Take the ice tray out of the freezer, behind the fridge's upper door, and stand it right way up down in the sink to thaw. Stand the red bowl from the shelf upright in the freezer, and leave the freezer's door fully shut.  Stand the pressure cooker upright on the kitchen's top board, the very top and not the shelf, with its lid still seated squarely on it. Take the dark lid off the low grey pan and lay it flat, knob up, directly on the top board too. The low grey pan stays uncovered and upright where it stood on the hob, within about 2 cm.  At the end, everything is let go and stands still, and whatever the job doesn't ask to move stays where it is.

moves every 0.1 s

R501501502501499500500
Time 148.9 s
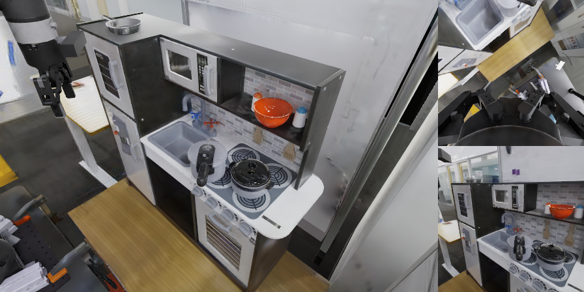C539 R408585387498600501518501402085

R504504509503496499500
R508508520506491498500
R510513531509486497500
R512516540512481496500
R512518547515477494500
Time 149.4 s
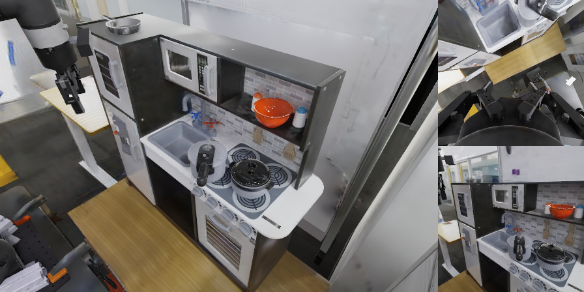C539 R412587397502599512533510406085

R511519552516473493500
R508519555517471491500
R504518557518469489500
R499516556519468487500
R494513554518468485500
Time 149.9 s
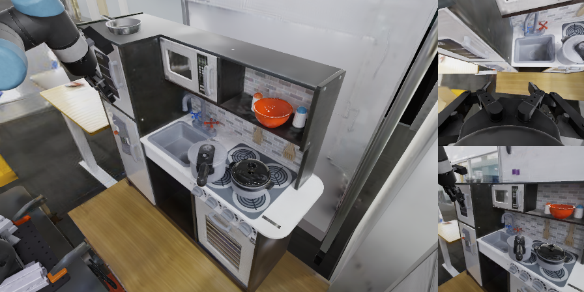C539 R417594422506591541573524436085

R490511550518469484500
R486509546517470484500
R482507540516471484500
R480505534514474485500
R480504526513478486500
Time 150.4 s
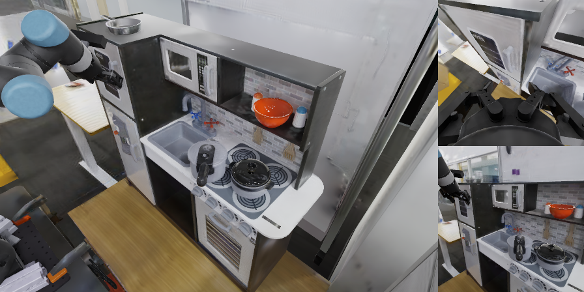C539 R411596444502574567598510485085

R482503520511482488500
R484503514508487491500
R489503508504492495500
R494504503501496498500
R497504500
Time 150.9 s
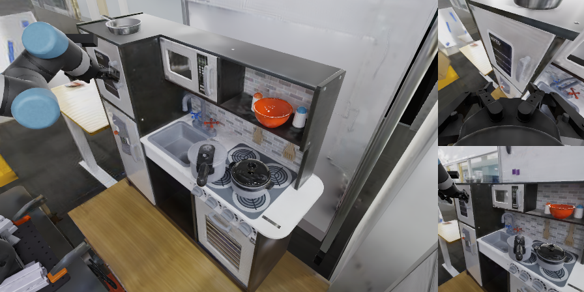C539 R406596449499567574600500501085

R498504499
R498503499
R498503499
R498502499
R499502499
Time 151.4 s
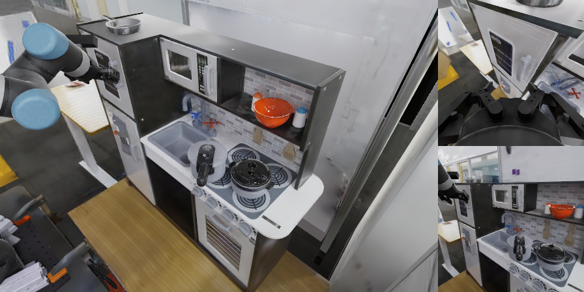C539 R406596449499567574600500502085

hold
hold
hold
R499500506
R499500512
R499500517
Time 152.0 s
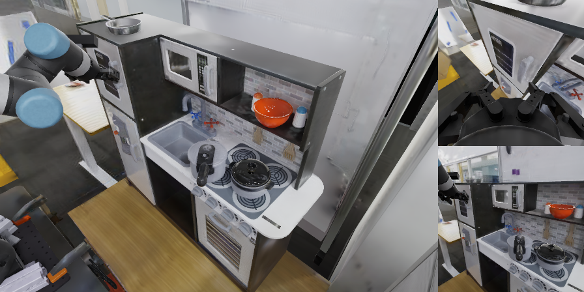C539 R405597451498567574600500502085

R500499517
R501498514
R499498512
R498498511
R497498510
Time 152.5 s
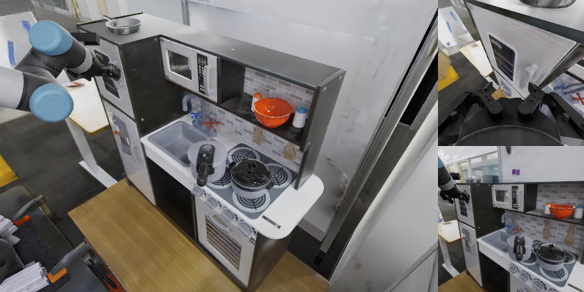C539 R404597457498567574600500502085

R499498507
R495498501501502500500
R491498497501504500500
R487498494501506500500
R486498493500506499500
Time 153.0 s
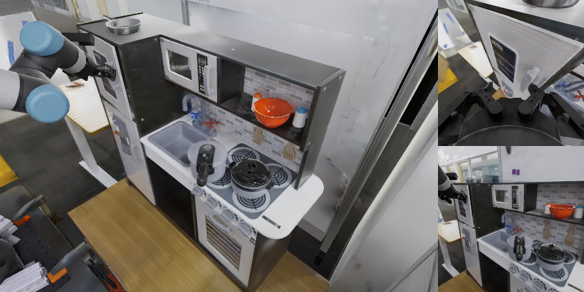C539 R401597457501567574600501498085

R486498493500506499500
R485498493500506500500
R485498493500507500500
R485498493500507500500
R486498493500507499500
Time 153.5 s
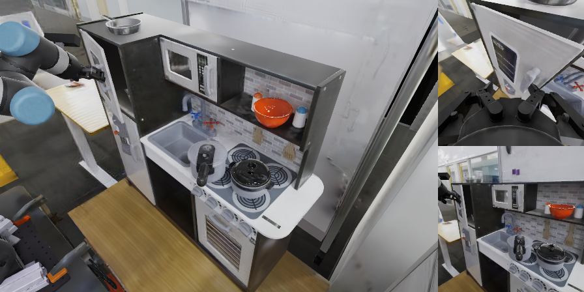C539 R395597453509567573599500488085

R489499495501505500500
R488499496501504500500
R487499496501505500500
R484498496500506500500
R484498495500507500500
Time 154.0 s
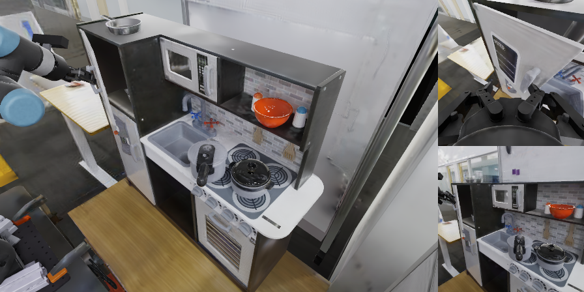C539 R388597451516567572598500479085

R484498496500506500500
R484499495500506499500
R485499496501506499500
R488499496501505500500
R488498498501505500500
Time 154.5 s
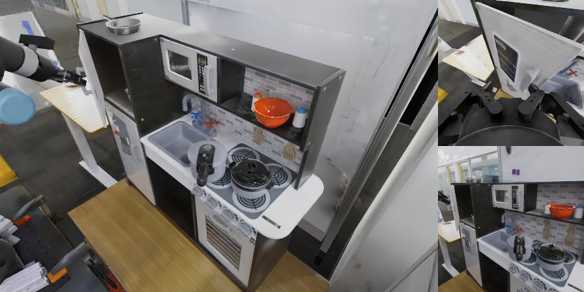C539 R382597449522567571595500470085

R486498499500505500500
R483498499500506500500
R484498499500506500500
R485498499501507500500
R485498500501507500500
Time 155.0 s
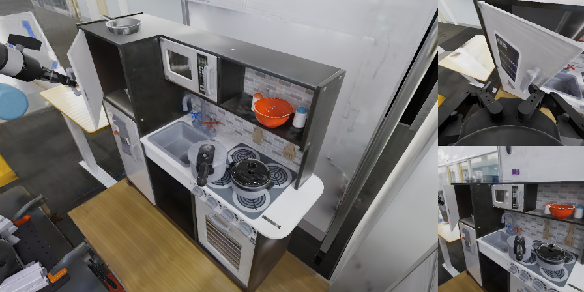C539 R375597448528567568593500462085

R484498500501507500500
R488498501500505500500
R488498502500505500500
R487497503500505500500
R484498503501506500500
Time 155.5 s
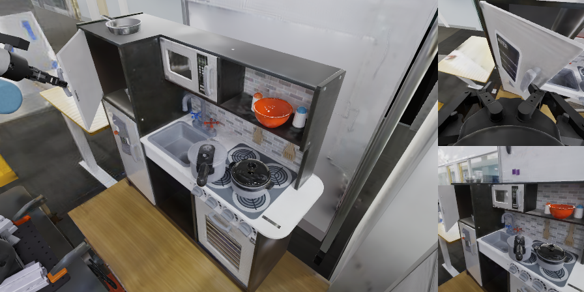C539 R368597448534567565588500453085

R484498503501506500500
R484498503501506500500
R484497504500506500500
R484498504500506500500
R488498503500505500500
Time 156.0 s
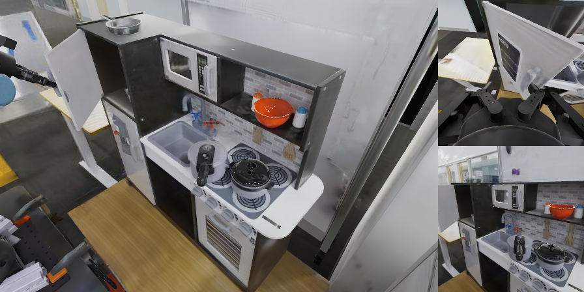C539 R361597449540567562584500445085

R487498504501505500500
R487498505501506500500
R484498507500506500500
R485498506500506500500
R484498507500506500500
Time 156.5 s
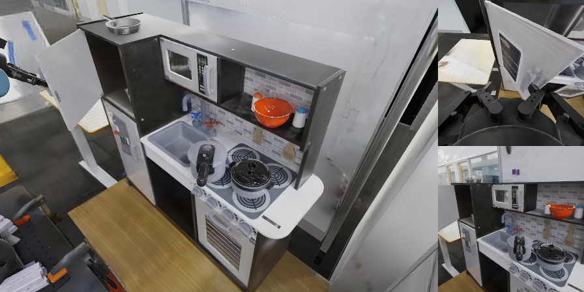C539 R355597451546567558579500438085

R484498506501507500500
R484498507501506500500
R488498505501505500500
R488498507500505500500
R488498508500506500500
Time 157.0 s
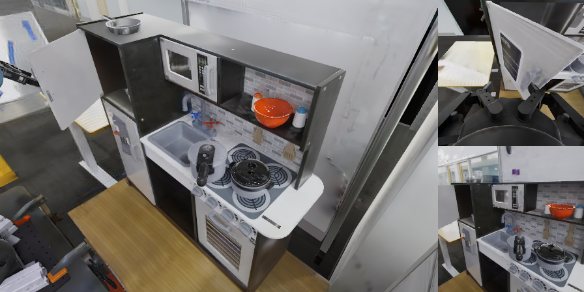C539 R349597453551567554573500431085

R485498510500506500500
R485498509501506500500
R485498509501506500500
R485498509501506500500
R485498509500506500500
